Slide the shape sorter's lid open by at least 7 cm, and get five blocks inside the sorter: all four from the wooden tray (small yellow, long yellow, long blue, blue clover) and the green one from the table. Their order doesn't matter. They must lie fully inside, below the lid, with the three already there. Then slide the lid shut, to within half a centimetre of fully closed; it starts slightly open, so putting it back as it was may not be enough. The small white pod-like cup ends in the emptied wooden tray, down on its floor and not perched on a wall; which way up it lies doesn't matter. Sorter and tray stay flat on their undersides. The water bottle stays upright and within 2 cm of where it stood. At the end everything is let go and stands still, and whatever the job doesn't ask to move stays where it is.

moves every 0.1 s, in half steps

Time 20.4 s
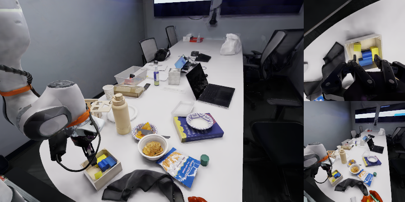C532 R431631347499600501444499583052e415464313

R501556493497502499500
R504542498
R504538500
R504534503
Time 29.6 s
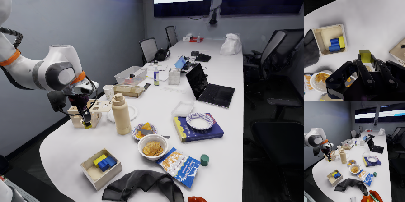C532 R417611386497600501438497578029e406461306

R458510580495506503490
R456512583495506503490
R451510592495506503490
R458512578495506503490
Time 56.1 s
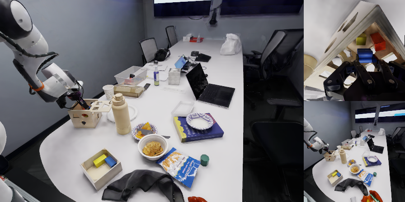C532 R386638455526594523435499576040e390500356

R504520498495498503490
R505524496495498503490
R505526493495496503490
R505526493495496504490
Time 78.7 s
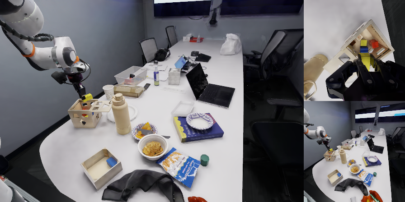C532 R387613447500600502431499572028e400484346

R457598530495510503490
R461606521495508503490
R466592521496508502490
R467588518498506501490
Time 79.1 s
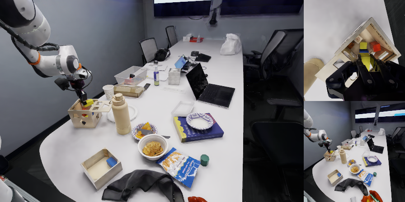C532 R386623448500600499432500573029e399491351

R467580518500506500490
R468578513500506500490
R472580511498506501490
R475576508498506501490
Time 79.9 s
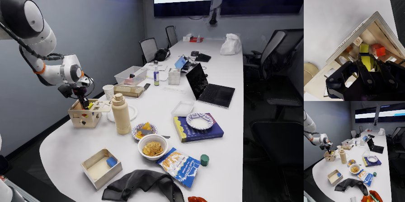C532 R385635449499600500432500573029e399498356

R471540509
R471544509
R472542507
R472538507
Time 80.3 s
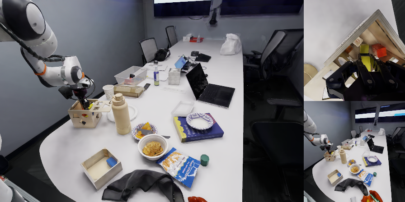C532 R385637449499600500432500573029e399499357

R472532507
R472528507
R472526507
R475524508
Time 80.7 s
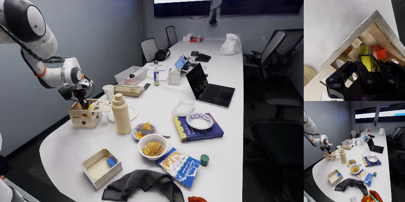C532 R383639449499600500433500574029e398501358

R483518506
R491510504
hold
R504496500
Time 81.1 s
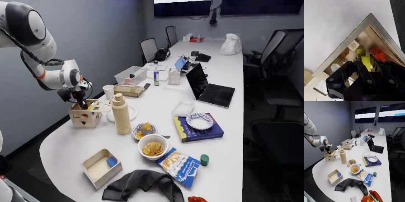C532 R381641450500600500434500575029e396503359

R504494498
R501494497
R499496494
R497496495
R497496495
R497496495
R499496494
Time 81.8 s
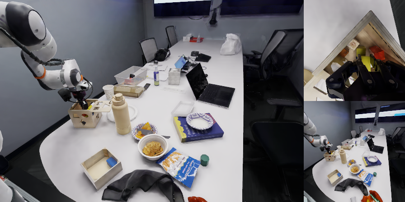C532 R382641451500600500434500575029e396503359

R499496494
R499496494498500501514
R499496494498498501507
R499496494498498501507
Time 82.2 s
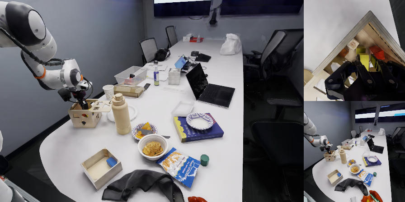C532 R382641451500600500434500575035e396503359

R499498494
R499498494
R500500496
hold
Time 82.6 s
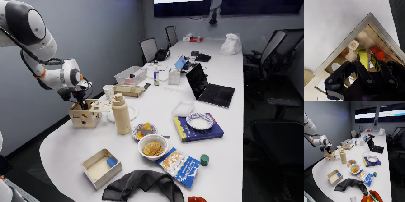C532 R382641450499600500434500575035e397503358

hold
hold
hold
hold
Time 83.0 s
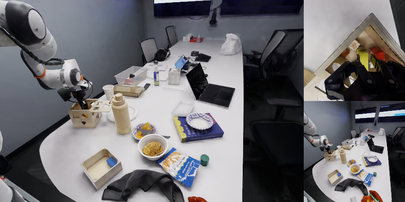C532 R382641450499600499434500575035e397502358

R502470495497500499500
R503440488495500498500
R505394487
R505360487
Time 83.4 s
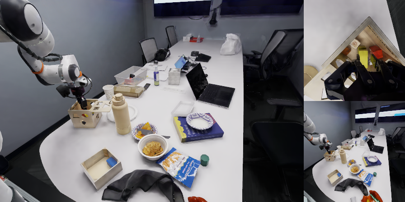C532 R382633449500600497433502575035e397498356

R527364454500500500537
R547380422501498502537
R561430400500498500535
R565468391500498500526
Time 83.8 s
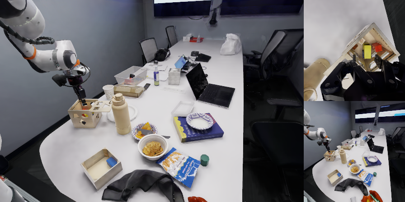C532 R388616442500600496433503574059e400485346

R561494395502498499518
R541504425504498500509
R538506431505498502500
R541504434507498501500
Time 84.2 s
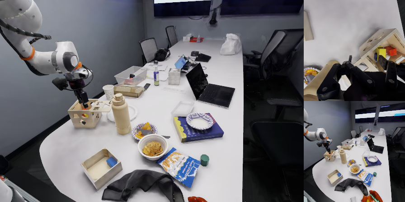C532 R395616428501600494432505573073e402478339

R548502428507498501500
R541498443507500501500
R543496442509500500500
R545496441509500500500
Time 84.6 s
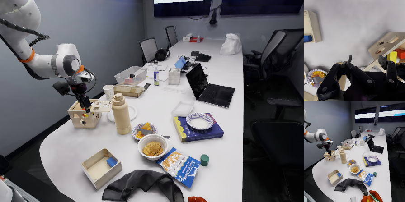C532 R402617418500600494431504572073e404474333

R549498432509498500500
R543498446509498500500
R547496444509498500500
R549496441509498500500
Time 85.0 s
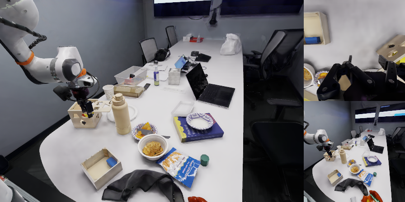C532 R408618408500600495430504571073e406470328

R555496434509498500500
R546496449508500498500
R547494446508500498500
R547494444508500498500
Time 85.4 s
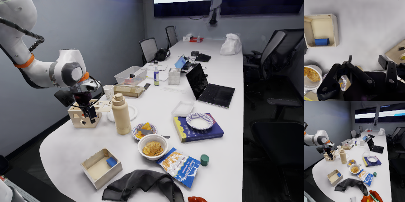C532 R415619397500600495429504571073e408467322

R554496436508498498500
R546494452508498498500
R548494448511498499500
R550494447511498499500
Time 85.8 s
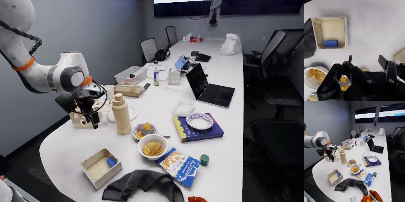C532 R421619387500600495428503569073e409465317

R556494437511498499500
R547494451508500498500
R549492450508500498500
R551492449510498497500
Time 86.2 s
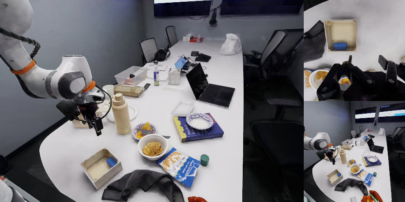C532 R428620377499600495428503569073e410463312

R556494442510498497500
R548494452510498497500
R548508452510500497500
R547520455510498497500
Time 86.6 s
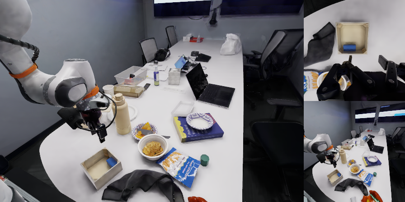C532 R434621367499600496427502568073e411462309

R552534451508498498500
R545528465507500497500
R537548480507500497500
R528560498507500497500
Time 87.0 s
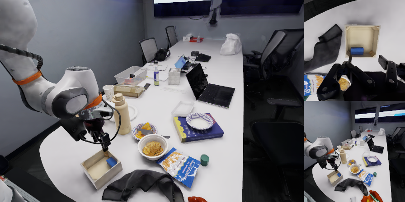C532 R439626359499600498426501568073e414463310

R524570504505500497500
R521570507
R519564513
R518554520
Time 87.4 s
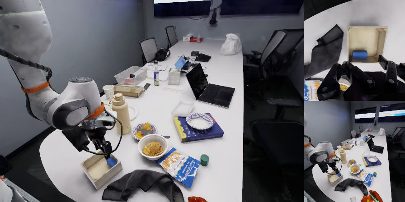C532 R439634357498600497426501567073e418467319

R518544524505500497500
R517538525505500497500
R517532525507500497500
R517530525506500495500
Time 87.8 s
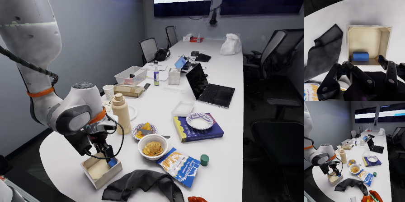C532 R440638357498600497426500567073e422471324

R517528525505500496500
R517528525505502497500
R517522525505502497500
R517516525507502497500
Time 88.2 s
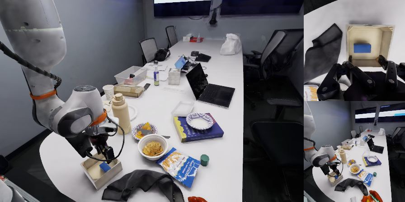C532 R440641357498600497426500567073e423473327

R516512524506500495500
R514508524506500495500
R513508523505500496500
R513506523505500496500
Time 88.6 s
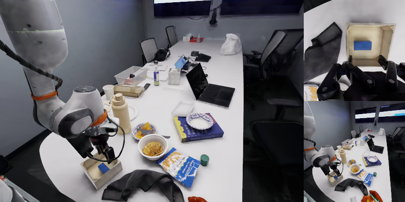C532 R440641358499600498426500567073e424474328

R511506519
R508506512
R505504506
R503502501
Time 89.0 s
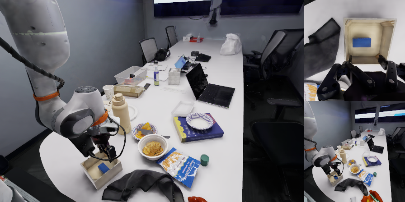C532 R441642360500600500426500567073e424475329

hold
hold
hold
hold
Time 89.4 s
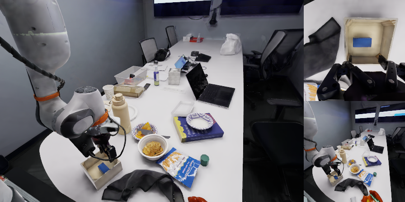C532 R442643360500600500426501567073e424475330

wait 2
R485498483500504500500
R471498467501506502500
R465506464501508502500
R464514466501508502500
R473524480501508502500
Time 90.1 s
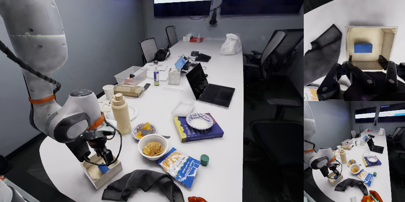C532 R439643355500600499427501568073e424475330

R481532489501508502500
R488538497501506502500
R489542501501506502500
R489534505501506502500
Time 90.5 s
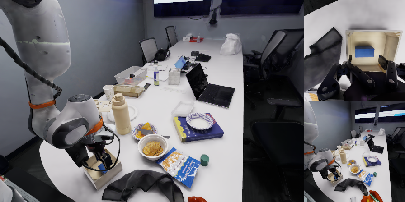C532 R438647354501600499427501568073e426479334

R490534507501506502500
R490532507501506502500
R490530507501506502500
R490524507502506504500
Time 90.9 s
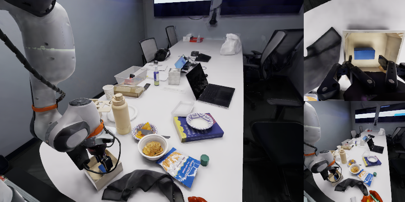C532 R438651353501600499427501568073e428482338

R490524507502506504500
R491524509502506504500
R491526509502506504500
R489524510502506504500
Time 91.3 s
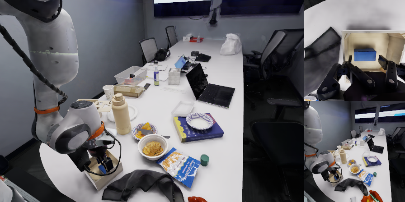C532 R438653353501600499427502568073e429485340

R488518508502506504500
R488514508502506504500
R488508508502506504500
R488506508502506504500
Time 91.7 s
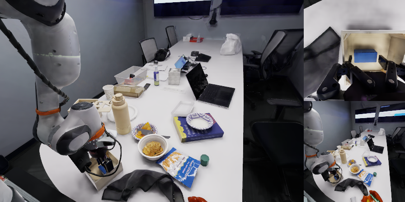C532 R438655353501600499427502568073e429486341

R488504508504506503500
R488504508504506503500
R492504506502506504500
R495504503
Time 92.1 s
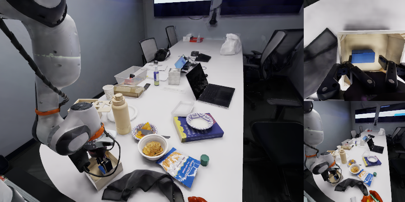C532 R437655354500600500428500570073e430487341

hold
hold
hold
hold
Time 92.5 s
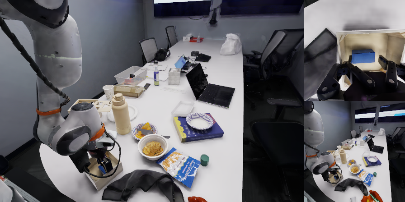C532 R437655354500600500429500571073e431487341

hold
R497500499500498500460
R499500498500498500460
R499500498500500500460
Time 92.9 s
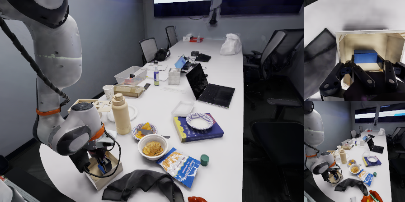C532 R437655355500600500429500570060e431487341

R501500497500500500460
R501500497500500500460
R501500497500500500460
R501500497500500500460
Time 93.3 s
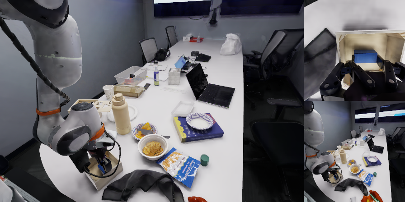C532 R437655355500600500429500570060e430486340

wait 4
R494470487494500501490
R488442475491500504490
R485394474488500503490
R488350479490500503490
R482320504
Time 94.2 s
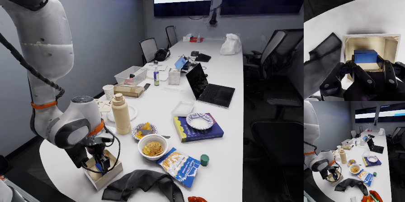C532 R436646352498600494429502570060e425478332

R478350510
R461348525504500498490
R444368549505502497490
R435376573507502497490
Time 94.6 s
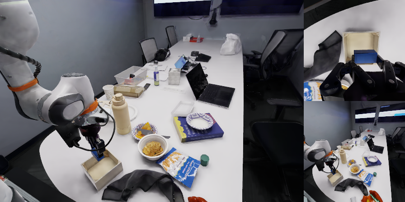C532 R433627357500600495429503570060e413464312

R431400587507504497490
R434426589505502497490
R438448588505502497490
R451468568
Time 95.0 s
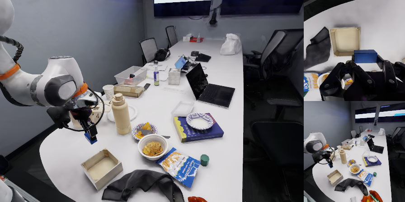C532 R425617370502600500430501571060e408461303

R453478569501502497490
R451484574
R446486586500502496490
R451492574
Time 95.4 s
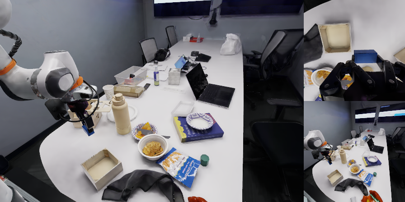C532 R420614380504600503431501572060e406461305

R450494577501500497490
R450496580501500497490
R445494589500500496490
R451494574
